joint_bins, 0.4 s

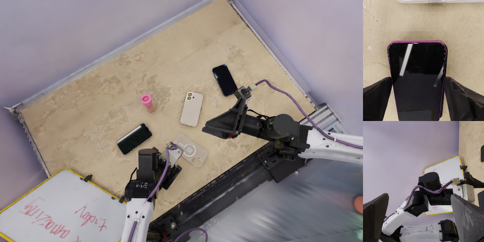R joints 43 47 20 28 1 90, 228 -61 265, 76 65 -1, -1 -1 -100, 89. L joints -33 81 40 -31 13 32, 199 148 37, 11 -36 -92, -93 -36 3, 71. Camera 185 62 837, 17 -11 -98, -54 -84 0

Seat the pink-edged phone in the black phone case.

128 128 128 128 128 128 254 127 129 126 131 127 127 163
